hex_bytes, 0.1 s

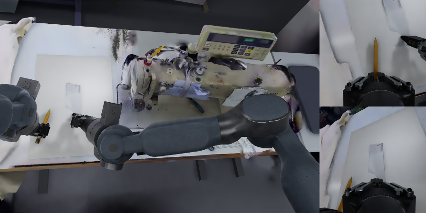R -90 829 343, -46 72 52, 87 47 12, 0. L -178 817 260, 2 99 14, 99 0 -13, 10. Camera 840, 22 88 43, 97 -24 0

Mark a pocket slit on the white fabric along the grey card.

800800800800800800FFF81D7FA76A800800800FFF
